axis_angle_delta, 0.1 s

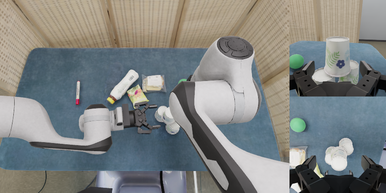R 459 -177 269, 0 0 -100, -98 -19 0, 85. L 436 -60 127, 19 -97 -12, -98 -20 1, 85. Camera 236 -17 862, 37 3 -93, 7 -100 0

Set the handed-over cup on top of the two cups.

right position: 0.0 0.0 0.0; rotation: -0.14 0.98 0.12 0.1; gripper: 8.5
left position: -0.7 2.6 1.5; rotation: 0.74 -0.39 -0.55 0.7; gripper: 8.5
